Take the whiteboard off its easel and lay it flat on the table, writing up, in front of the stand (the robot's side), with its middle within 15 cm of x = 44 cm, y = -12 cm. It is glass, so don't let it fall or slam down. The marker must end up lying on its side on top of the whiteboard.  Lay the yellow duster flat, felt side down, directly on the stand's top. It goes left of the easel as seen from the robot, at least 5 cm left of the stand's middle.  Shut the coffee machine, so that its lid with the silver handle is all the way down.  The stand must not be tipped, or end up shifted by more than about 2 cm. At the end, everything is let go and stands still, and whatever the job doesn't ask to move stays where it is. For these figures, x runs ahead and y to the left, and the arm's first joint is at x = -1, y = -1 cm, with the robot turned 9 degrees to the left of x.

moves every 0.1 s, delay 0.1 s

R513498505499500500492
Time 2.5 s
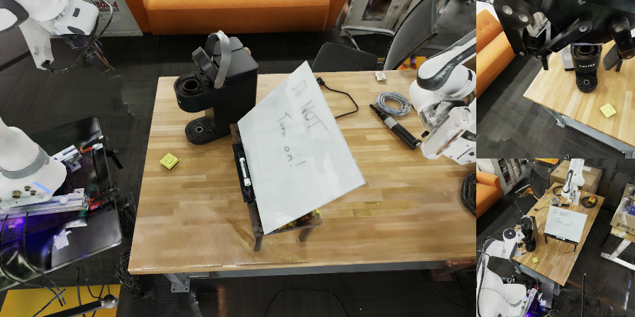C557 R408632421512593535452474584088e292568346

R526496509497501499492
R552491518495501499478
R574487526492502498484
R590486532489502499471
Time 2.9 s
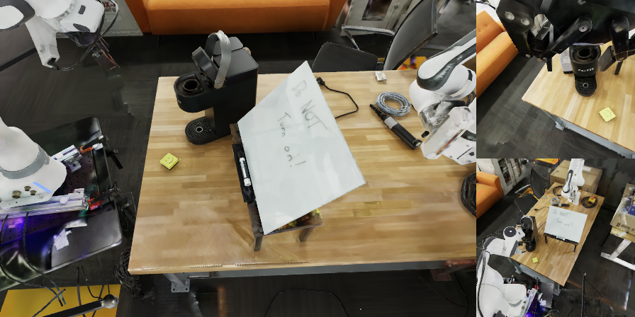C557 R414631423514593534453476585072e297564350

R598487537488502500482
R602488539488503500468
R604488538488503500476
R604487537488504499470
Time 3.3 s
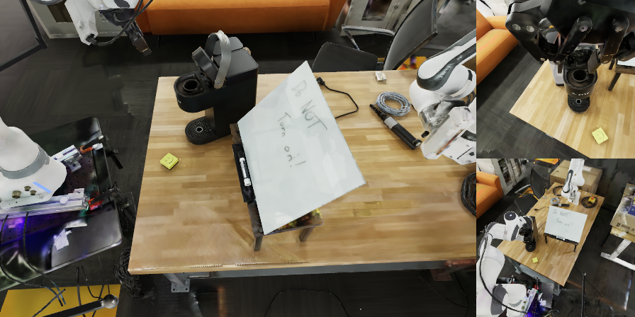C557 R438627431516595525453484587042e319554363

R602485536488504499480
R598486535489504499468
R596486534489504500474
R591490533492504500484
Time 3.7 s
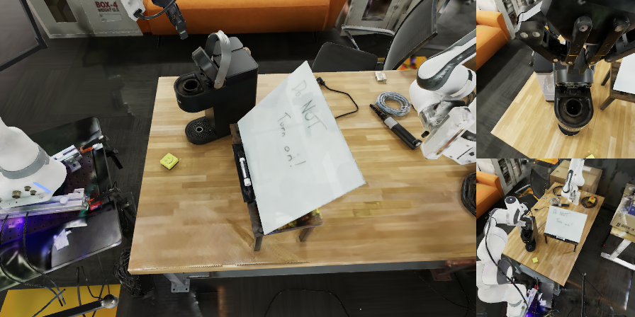C557 R465624441519597516455494589011e344553377

R587493533493503500495
R580499531495502501500
R575503530497502501500
R558515523498502500500
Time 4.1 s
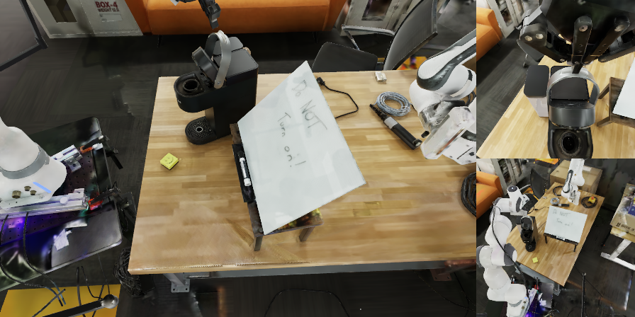C557 R487624450519598511456499590000e365560389

R542526516
R520529507
R506527501
R490513494
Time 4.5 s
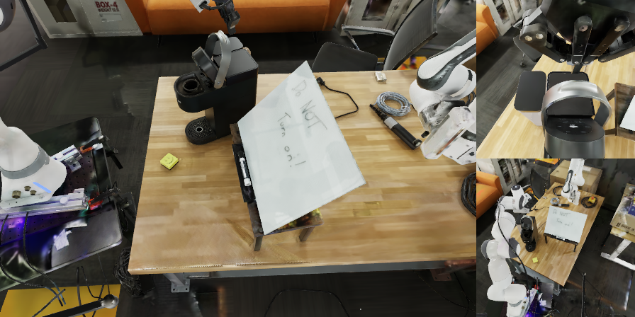C557 R498633454518598509457500590000e377568395

R476503487
R462496480
R451492475
R441492471
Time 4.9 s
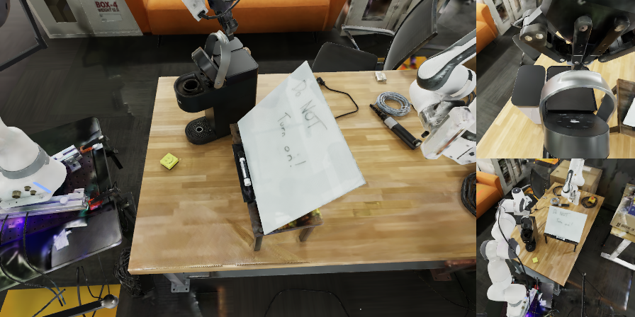C557 R494636452519598510457499590000e373565393

R433496467
R428501465
R427506464498501501500
R428510465
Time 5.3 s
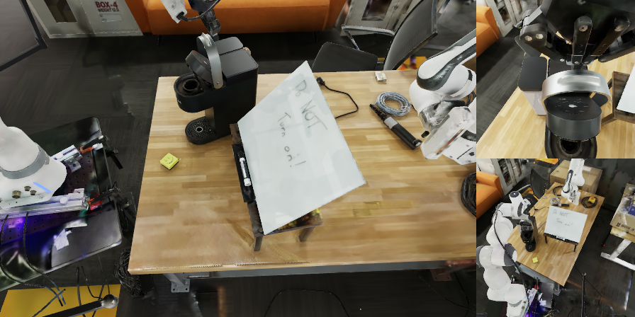C557 R482634447519598511457499590000e362558387

R431513466
R435519468
R439522470
R445529474
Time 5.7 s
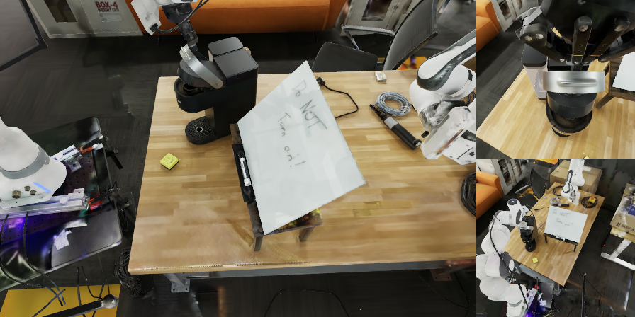C557 R466638439518598510457499590000e349553380

R450534476
R458539480
R464542484
R473537488
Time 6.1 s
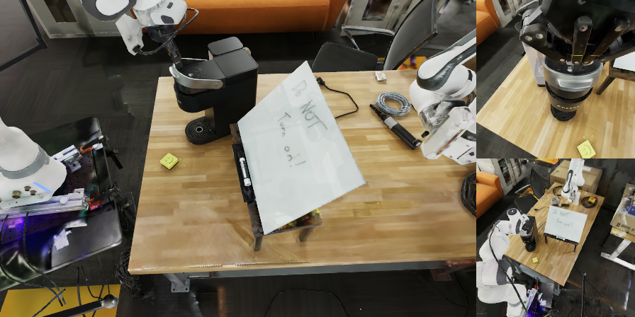C557 R454649434517598510457499590000e341552375

R481531492
R489517495
R494505497
R497498499
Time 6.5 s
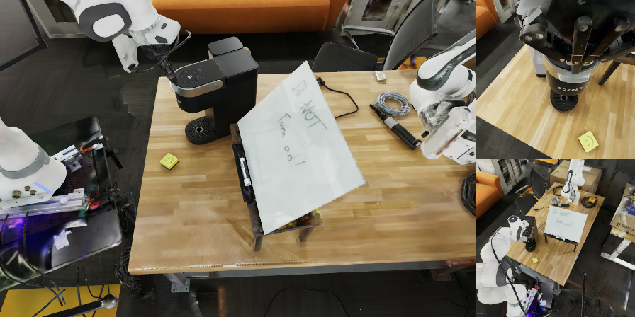C557 R449660431517598509457499590000e339552375

R498497499
R498497499
R498497499
R497497499
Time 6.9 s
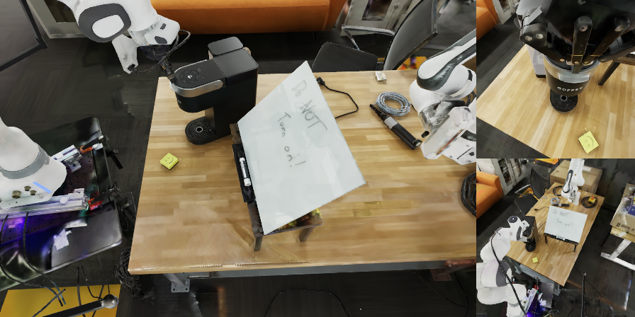C557 R449660431518598509457499590000e339552375

R497497499
R498497500
R500498500
hold
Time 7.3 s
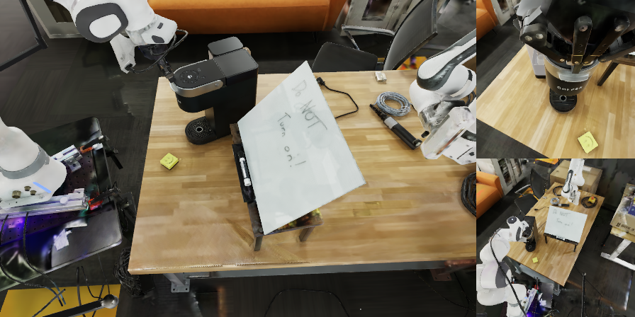C557 R448659431519598509458500591000e338551374

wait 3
R490497495499501501500
R480494489
R471503472499512502514
R466512456499523504507
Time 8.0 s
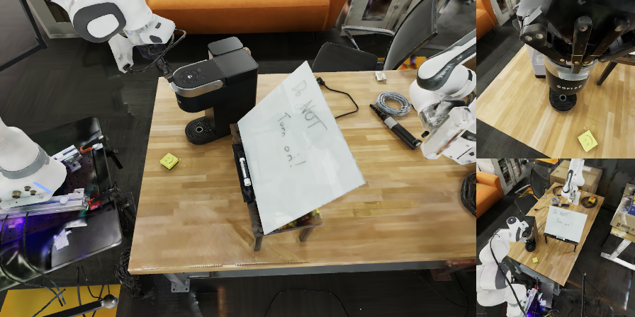C557 R447659430519598509459500591002e336551373

R466524444499533505511
R469532438499539506500
R476541442500542506513
R483548447500544505508
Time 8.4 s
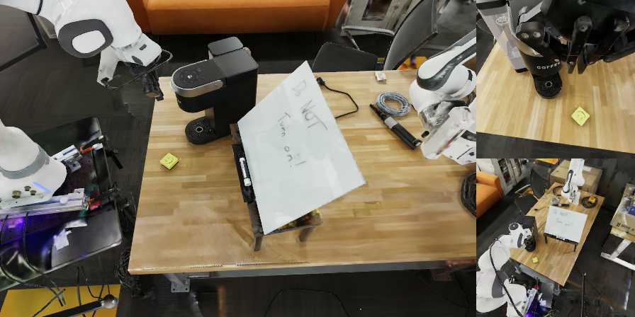C557 R438666415516599502491499600014e329551370

R491558457501544505508
R497566464502544505500
R504575471503544505500
R509582475503544506500
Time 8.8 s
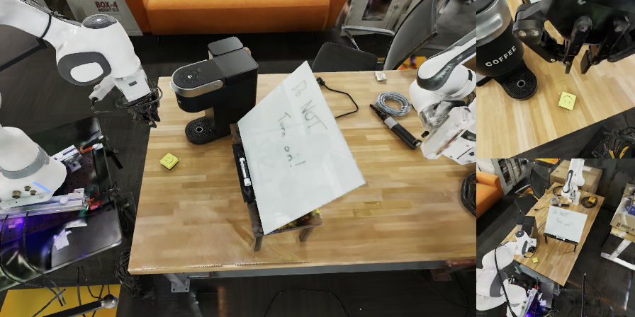C557 R433682402512599498536498593023e333552372

R512586477503544506505
R513588478503544507505
R515588478503544507505
R518588477503544507500
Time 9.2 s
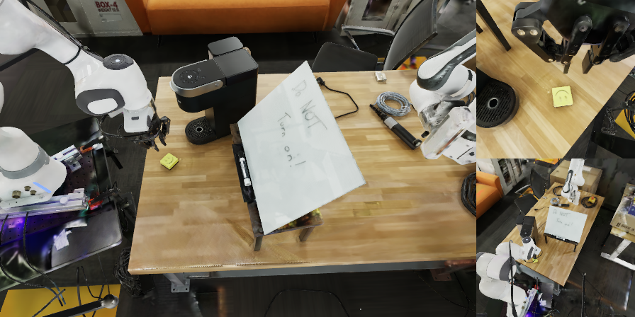C557 R433705394506600498573497568028e354554377

R518574480503536505500
R517562484502529504500
R515541490501519503500
R513523494501511502500
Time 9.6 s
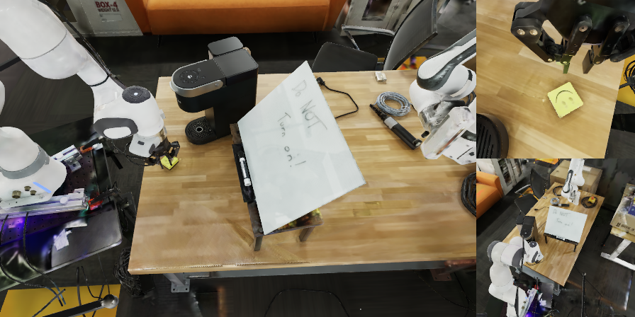C557 R435726389501600500593499537029e375563379

R511511497501506501500
R509505497500504501500
R507503497500503501500
R506504498
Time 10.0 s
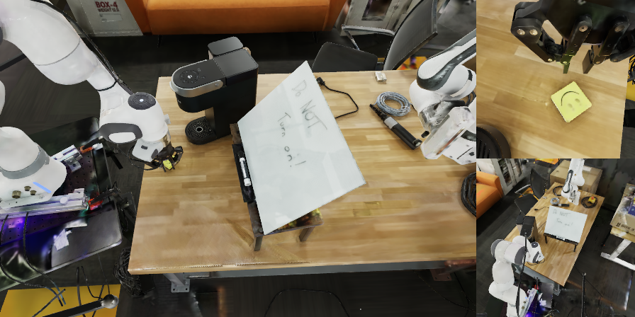C557 R437727389501600500594499534029e379566380

R504504497
R502505498
R500504498
R500502498
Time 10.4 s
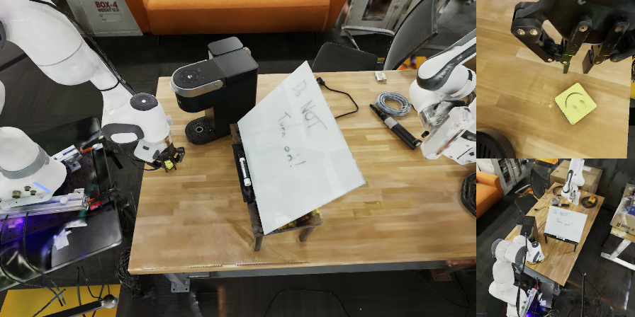C557 R438728388501600500595499532029e380566380

hold
hold
hold
R499498500
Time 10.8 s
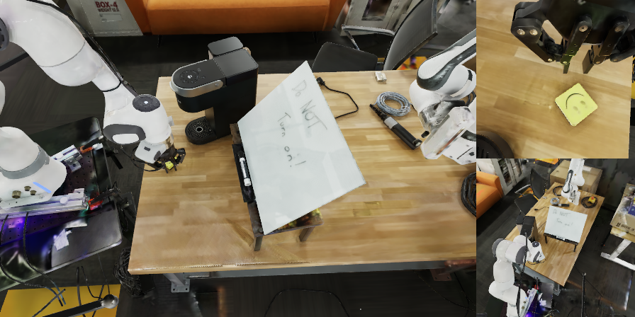C557 R438729388500600500595500531029e381567380

hold
hold
hold
R499498500
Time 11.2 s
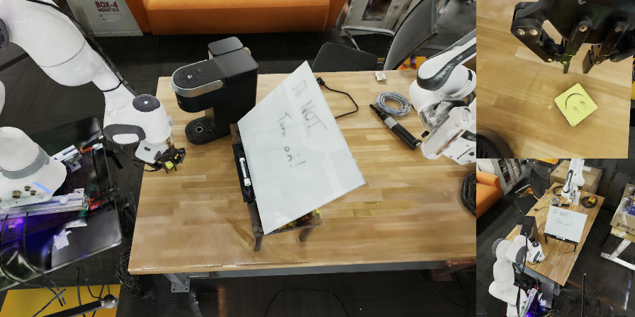C557 R438729388500600500595500532029e381567380

R499498500
R499509501
R499519501
R497523506
R497526511
R496521520
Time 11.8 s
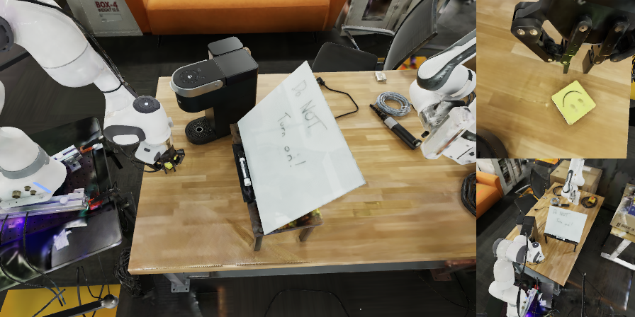C557 R437731388499600500595502532029e382568381

R496515528
R495510532
R495506534501503498500
R495505530501503498500
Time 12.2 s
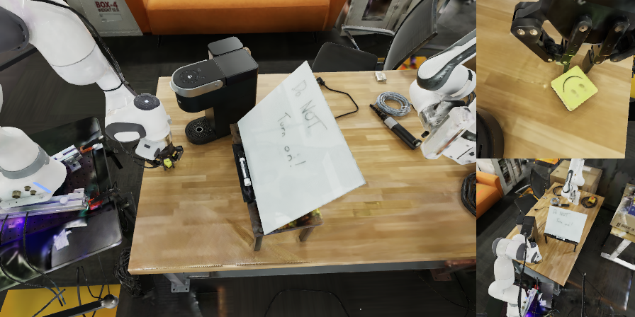C557 R434735396498600500594502534029e384570385

R495505526500503498500
R498505517500503498500
R500505509500503498500
R501505503500503498500
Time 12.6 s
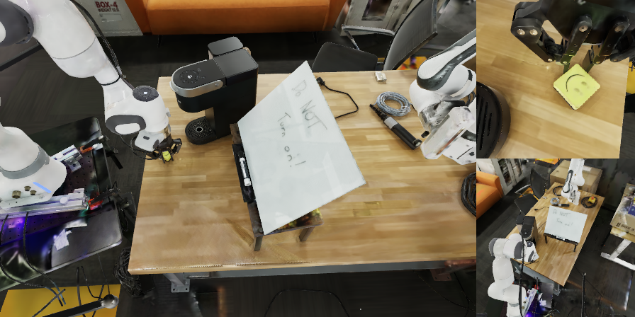C557 R432735403498600500594502535029e383570389

R502505500501503498500
R502505500501503498500
R502505501501503498500
R501505500501503499500
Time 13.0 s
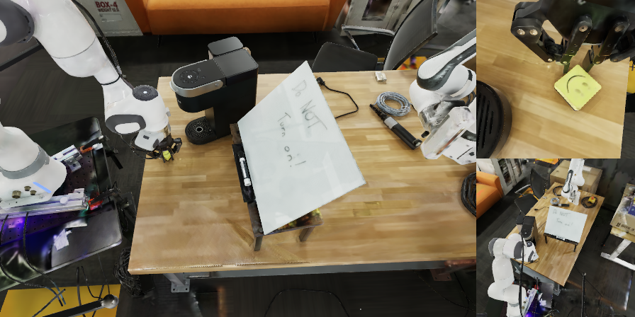C557 R432735404499600500594501534029e383571390

R500504500
R500502501
R500500502
R500499503
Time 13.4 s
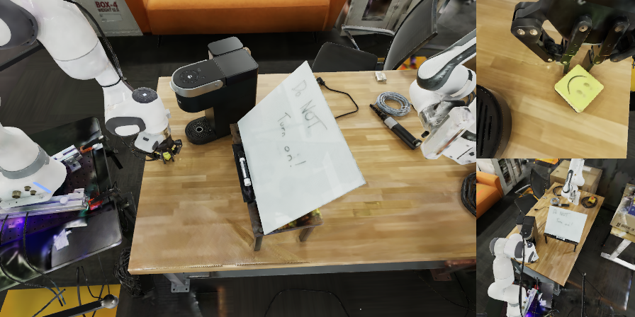C557 R433736403500600500595500532029e384572390

R500499502
hold
hold
hold
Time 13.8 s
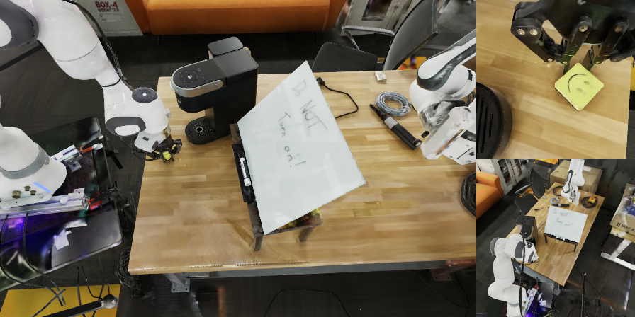C557 R432736404500600500595500532029e384571389

hold
R501490489
R501482479
R506463464499494500500
R509445453498488502500
R517428455497476504507
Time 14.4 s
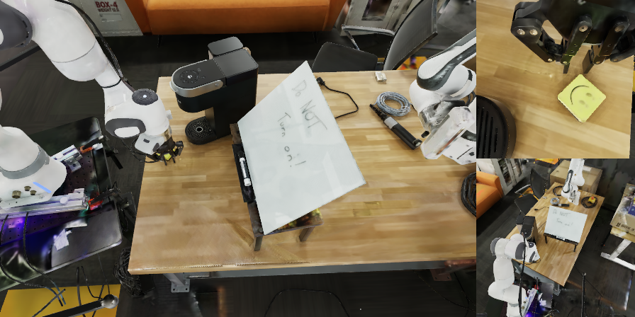C557 R435733399500600500595500532029e382569386

R524417461496466505507
R531412470496460506509
R535412475496457507500
R537416476495456508507
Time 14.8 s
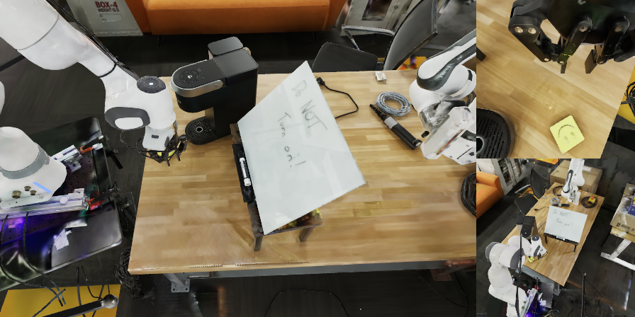C557 R444711387497600496580505559039e370560378

R538419476495455508500
R539423476495455508508
R540424476495455509500
R541425477495455509507
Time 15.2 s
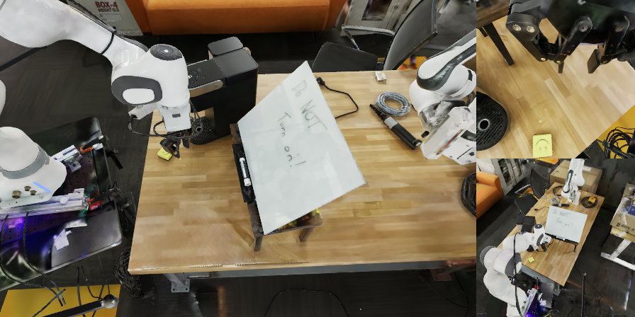C557 R457687380494599489547512587047e361556376

R543425477495455509500
R546428479495455508508
R548431481494454508505
R553438485494454508508
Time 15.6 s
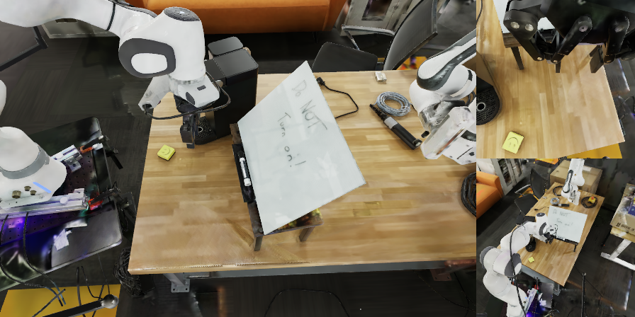C557 R471661373496598481499519598057e361556375

R558445488493454508505
R565453493492453507509
R570459497492453506506
R575465502492452505511
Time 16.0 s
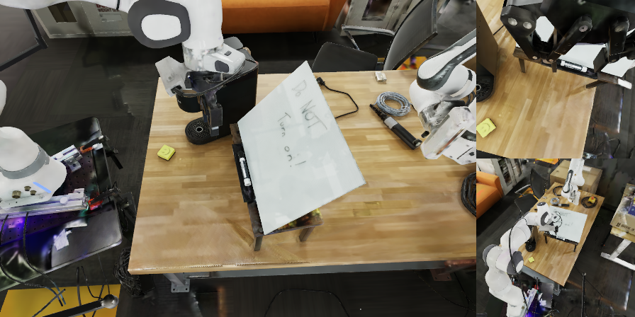C557 R485645369502596474461525588065e366558376

R579469505491452504506
R583473508491452502511
R585475510491452501506
R589477511491451500512
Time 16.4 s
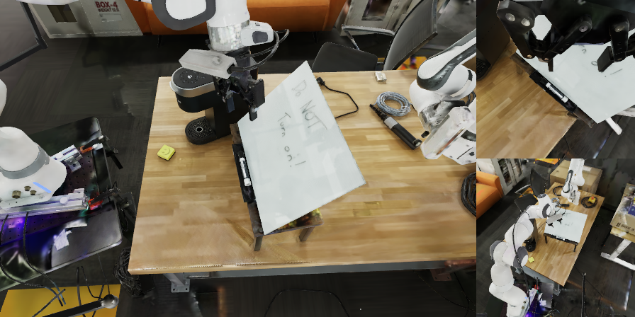C557 R506634370515594470425531559076e377564377

R591477511491451500507
R593486504492452498508
R595495498493453497500
R582505495495462497500
